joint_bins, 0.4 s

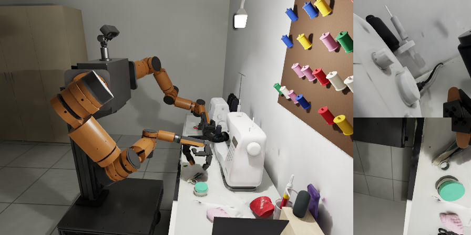R joints 124 -91 20 72 -48 -87 -109, 469 -232 87, -4 -27 -96, -84 53 -11, 52, tips -96 -74 149, -104 -126 153, -81 -145 152, -37 -90 42, -19 -109 35. L joints -107 -72 -99 57 -89 -71 3, 625 248 60, 93 17 -31, 23 -96 16, 85, tips -95 67 155, -128 155 153, -104 175 150, -37 91 42, -19 109 34. Camera 456 -1215 715, -10 93 -34, 99 10 0

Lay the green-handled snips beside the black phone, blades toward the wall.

128 128 128 128 128 128 128 88 128 128 128 128 128 128 128 128 128 128 128 128 128 128 128 144 127 129 157 129 132 113 142 128 128 128 128 128 128 128 128 128 128 128 128 128 128 128
